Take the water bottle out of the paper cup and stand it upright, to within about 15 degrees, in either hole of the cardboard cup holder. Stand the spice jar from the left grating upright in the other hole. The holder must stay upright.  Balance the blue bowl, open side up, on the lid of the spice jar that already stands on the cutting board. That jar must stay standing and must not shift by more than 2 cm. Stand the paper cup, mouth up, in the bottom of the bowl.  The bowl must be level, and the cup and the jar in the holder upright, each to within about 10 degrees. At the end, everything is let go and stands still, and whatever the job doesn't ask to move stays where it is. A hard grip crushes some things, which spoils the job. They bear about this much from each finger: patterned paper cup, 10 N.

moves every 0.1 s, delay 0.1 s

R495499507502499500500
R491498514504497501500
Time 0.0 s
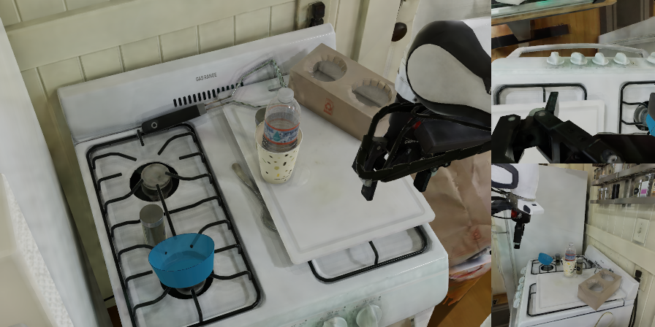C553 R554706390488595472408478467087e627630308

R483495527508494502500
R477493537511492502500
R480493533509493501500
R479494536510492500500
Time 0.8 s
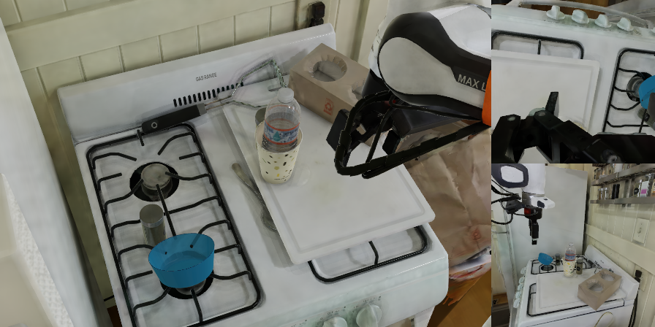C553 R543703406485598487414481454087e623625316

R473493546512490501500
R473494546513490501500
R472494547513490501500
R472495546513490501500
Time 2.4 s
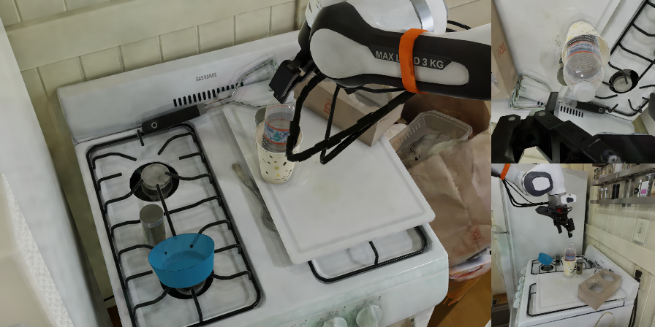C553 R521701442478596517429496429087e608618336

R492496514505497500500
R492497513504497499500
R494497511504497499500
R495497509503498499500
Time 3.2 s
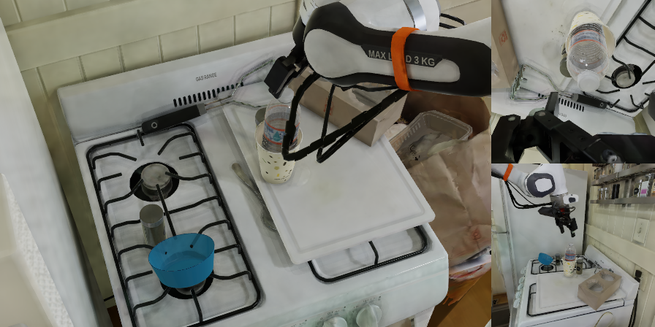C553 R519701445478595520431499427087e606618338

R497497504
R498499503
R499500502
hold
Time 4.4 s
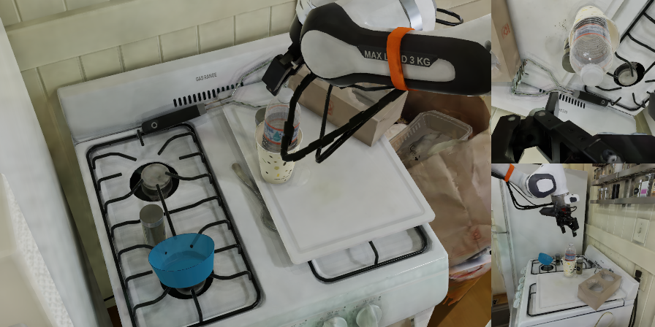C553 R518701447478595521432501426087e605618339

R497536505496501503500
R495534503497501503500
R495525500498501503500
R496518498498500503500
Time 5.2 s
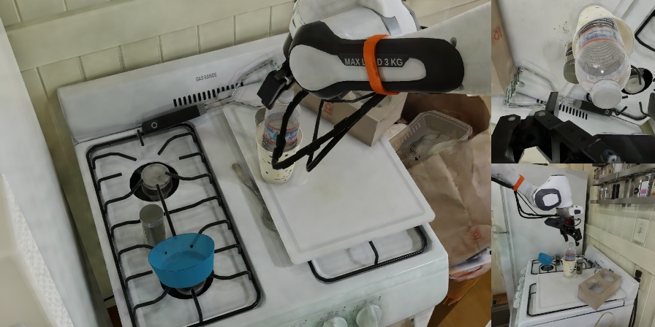C553 R516714451478596519433499426087e600618347

R500502495499501503460
R501502494498501503460
R502502494498501502460
R502501496499500502460
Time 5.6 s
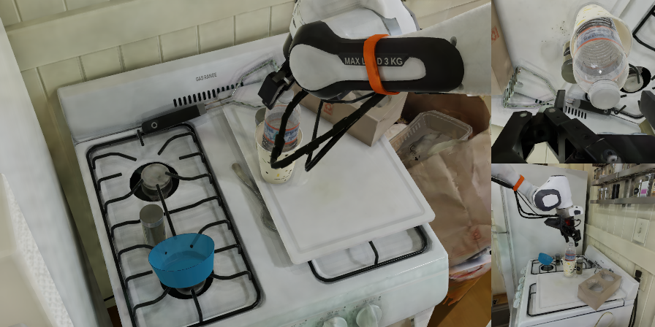C553 R516715451476595519432497427070e600618347

R502499497500500501460
R501498497500500501460
R501497497500500500460
R501497498500500500461
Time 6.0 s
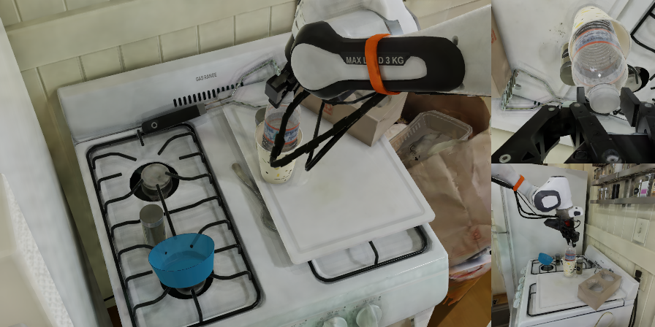C553 R516715450475595518432496427035e600618347

R501498499500500500470
R501499500500500500472
R501499500500500500472
R500499500500500500472
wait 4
R501494499
R502488498
R507487491
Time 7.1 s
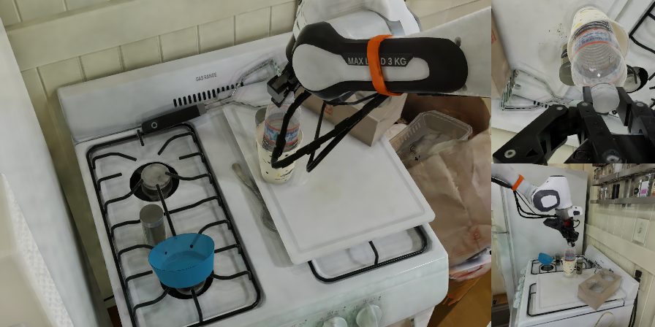C553 R516714450475595518432496427028e601618346

R512488484
R517491478
R520494473
R521495471
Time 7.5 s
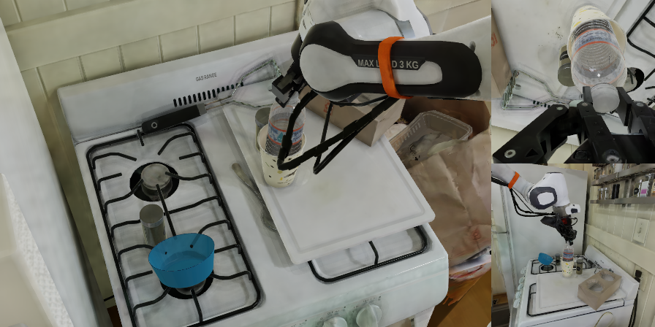C553 R518712447474595518432496427028e604618343

R522496471
R520491474
R517487477
R512474484
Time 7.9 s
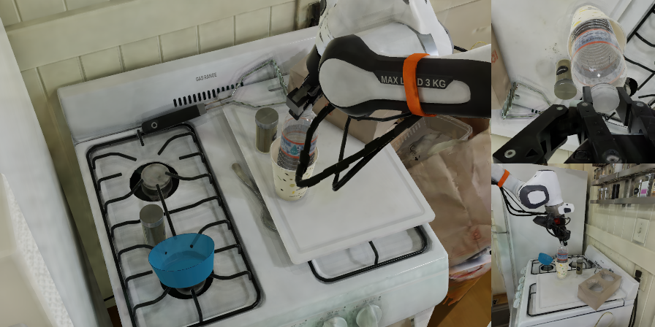C553 R524711439474595518433495426028e610619334

R508464491
R505452496
R503442501
R502435504
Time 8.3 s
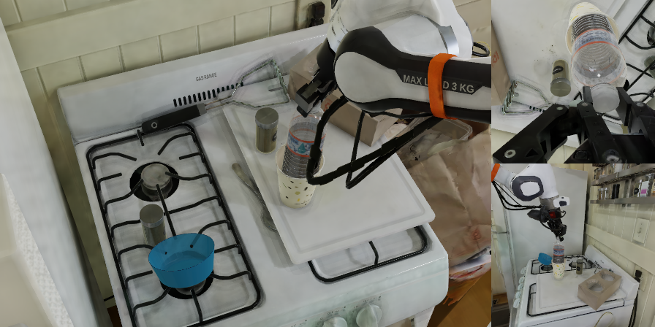C553 R526702434473595517434494425028e615620328

R502432507501503497490
R503450508501503497490
R504470509501503496490
R504487510500503496490
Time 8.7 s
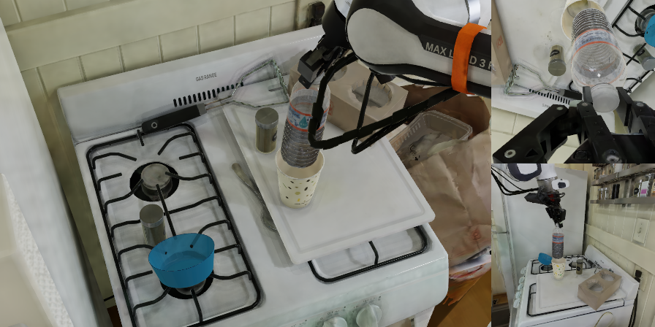C553 R525685433471594517434494425028e618621325

R504496510500504496490
R504497510500504496490
R503497510500504496490
R502497509500503497490
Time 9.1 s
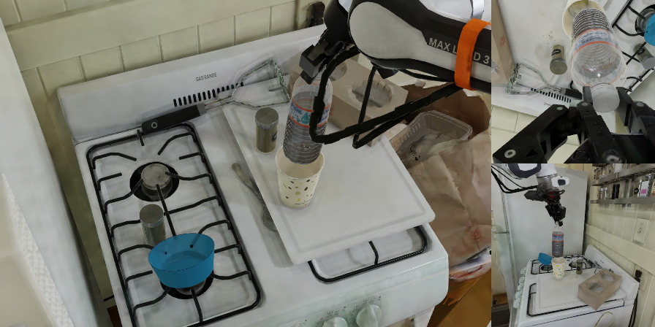C553 R526684434472594518434494425028e617621325

R499497508
R498499505
R498500502
hold
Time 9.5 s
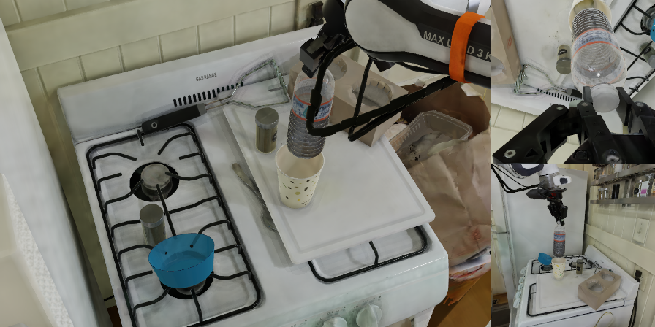C553 R526683436475595518432496427028e616621327

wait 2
R501499499
R501499499
R501499498
R501499498
R501499498
R501499498
R501500498
hold
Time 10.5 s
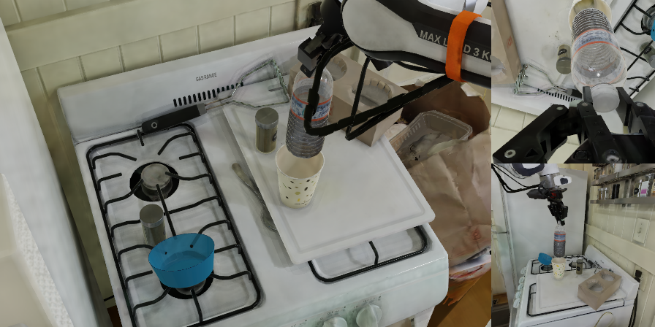C553 R526683436475595518432496427028e615620327

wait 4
R502502508
R504503517
R507504531501499499490
R509505544
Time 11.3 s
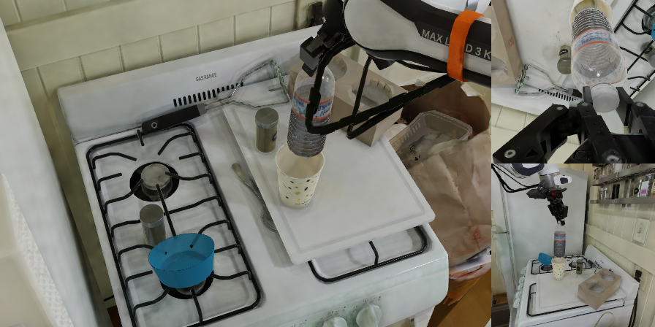C553 R527683437475595518431496427028e615620327

R505504545
R503503552
R501503556
R502502560502499499490
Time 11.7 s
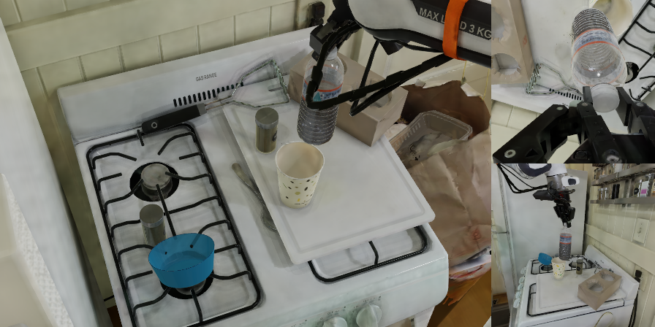C553 R531685446476595518431496428028e613619332

R500502550
R500502551
R500503553502498500490
R502502558503498500490
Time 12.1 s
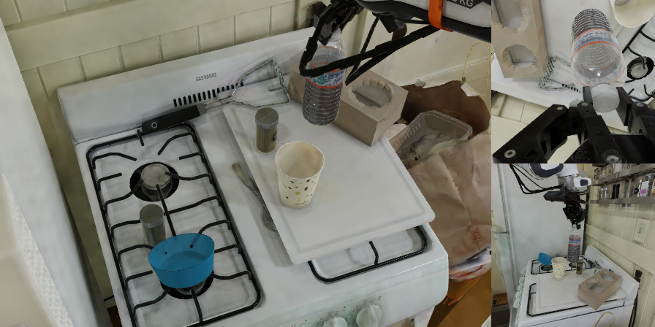C553 R534685458477596519431497428028e608618340

R500502550502498500490
R500503551
R499504553
R500504557502498501490
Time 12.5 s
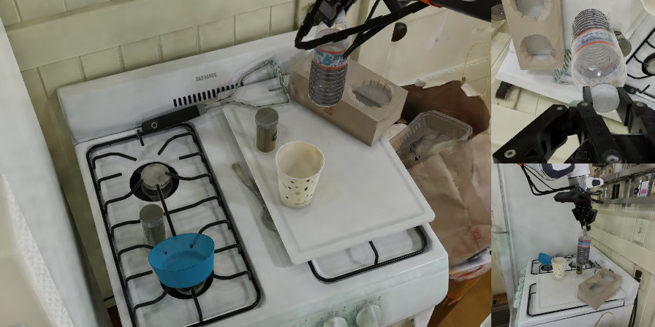C553 R537686470478596520431500428028e604618348

R498504548
R498504550
R498504552
R499504557501498501490
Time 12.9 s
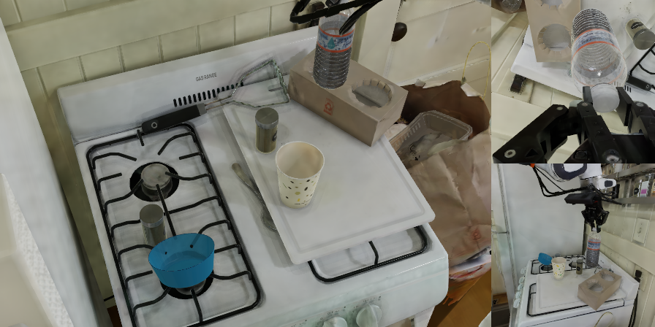C553 R539687481479595521431501428028e599619356

R498504547
R498508547
R498512547
R497510538
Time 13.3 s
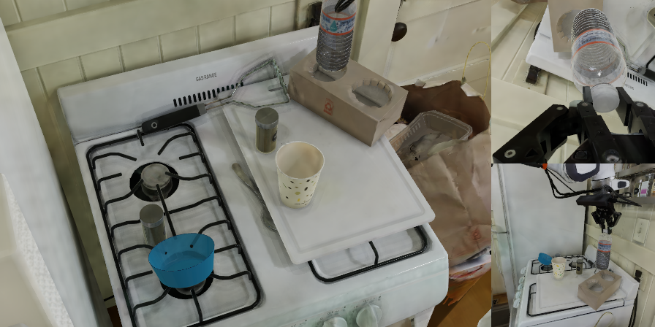C553 R542688493479595523431502428028e595621364

R497522532
R495532525
R494542517
R493547513
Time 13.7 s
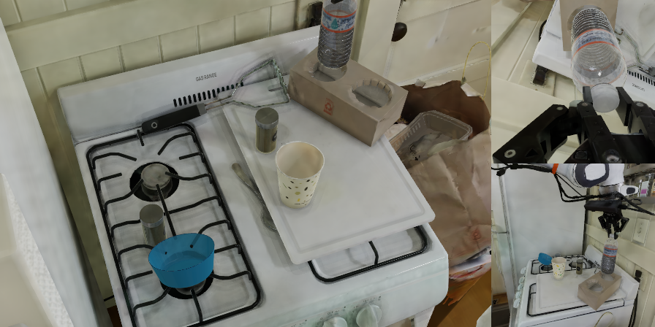C553 R543694500480596521431501427028e592624371

R493537510
R494536506502499502490
R494532504502499502490
R493530502502499502490
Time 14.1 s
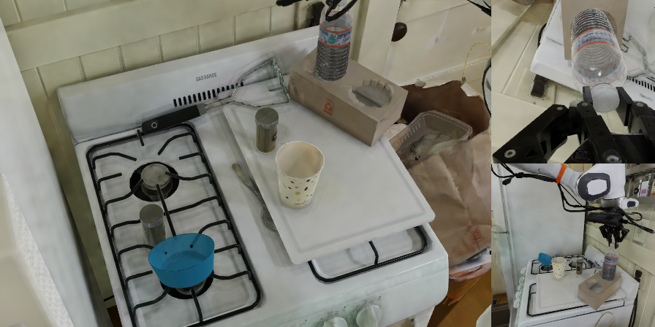C553 R543705502481596520431502427028e590625374

R493525502502498502490
R493523502502498502490
R493520503502498503490
R493519503502499503490
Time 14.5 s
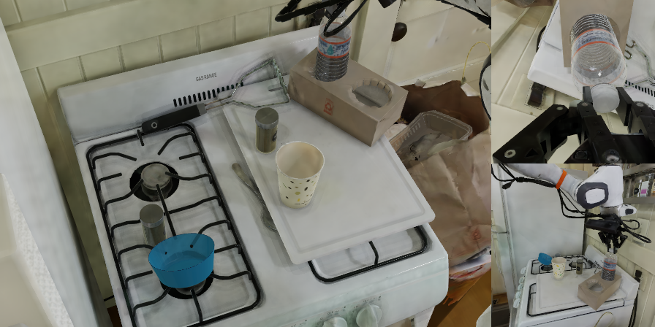C553 R543710502481596521431502427028e590626375

R493518503502499502490
R494516503502499502490
R493516503502499502490
R494516503502499502490
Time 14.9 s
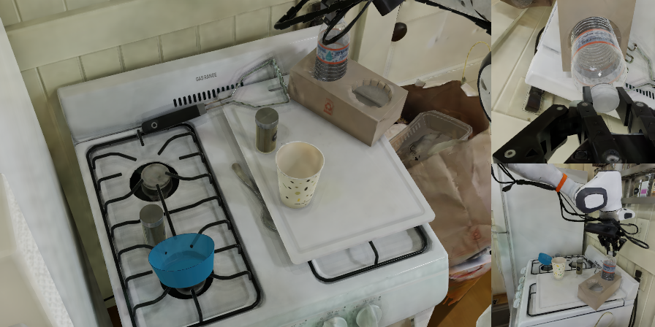C553 R542714501481596521431502427028e589626375

R494515504502499502490
R494512504502499502490
R494509504502498502490
R493507504502498502490
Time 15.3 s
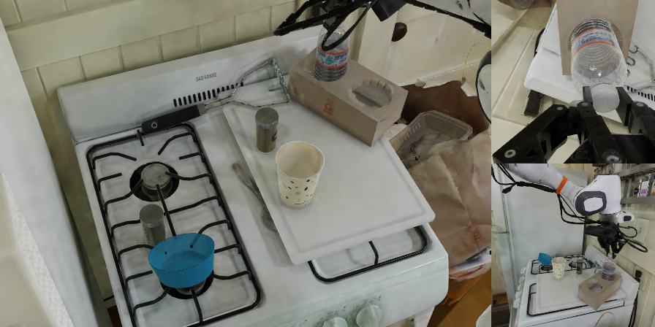C553 R543717501481596521431502428028e589626376

R493506504502499502490
R494506504501499503490
R495506503
R497505502501499501524
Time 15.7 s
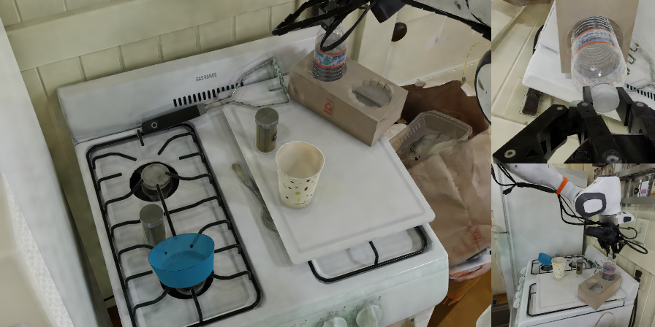C553 R541718502479595522432502427028e589626376

R499504501500500500524
R499504500500500500524
R500504499500500500517
R501503499500500499508
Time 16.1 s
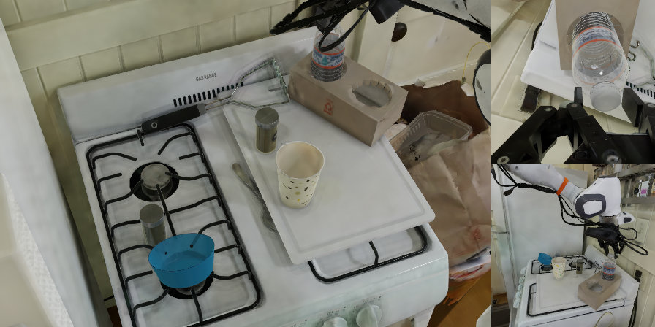C553 R541718502478595523432502427044e588626376

R501502499
hold
hold
R502500500
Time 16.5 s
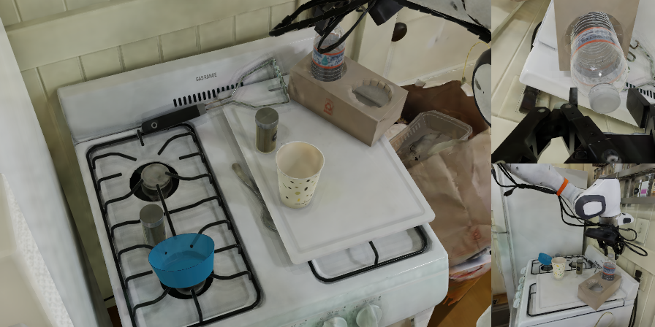C553 R540719502478595522432502427052e588627376

R502500500
hold
hold
hold
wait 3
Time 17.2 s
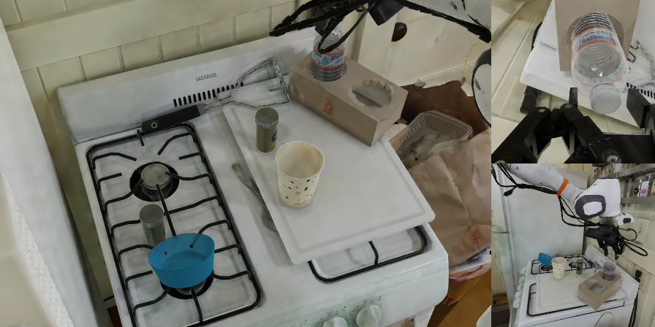C553 R541719502478595523432502427052e588627376

hold
hold
R505493495499501500535
R510486490499501501535
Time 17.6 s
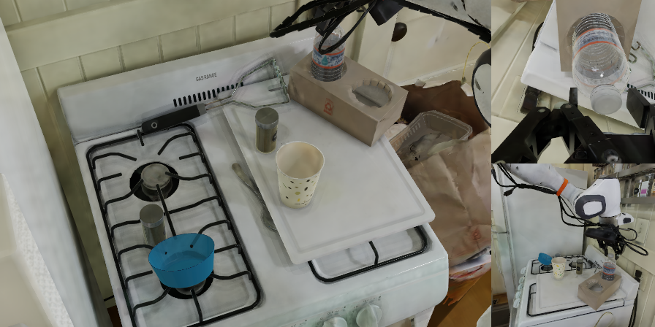C553 R541719502479595523432502426054e588626376

R511479481499500501532
R511473470499500501523
R497478460498500501515
R484486453498500501506
